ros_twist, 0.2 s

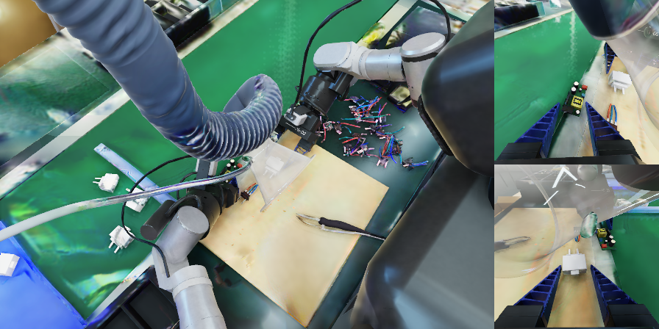R 396 -157 27, -6 86 -50, 100 7 1, 58. L 467 -28 20, 35 -79 -51, -89 -45 9, 53. Camera 117 275 844, 34 -39 -86, -75 -66 0

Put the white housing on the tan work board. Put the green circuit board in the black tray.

right_twist: {linear: {x: -0.005, y: 0.021, z: -0.019}, angular: {x: 0.00, y: 0.01, z: 0.04}}
right_gripper: {position: 0.018}
left_twist: {linear: {x: 0.010, y: -0.023, z: -0.009}, angular: {x: -0.01, y: -0.01, z: -0.01}}
left_gripper: {position: 0.013}
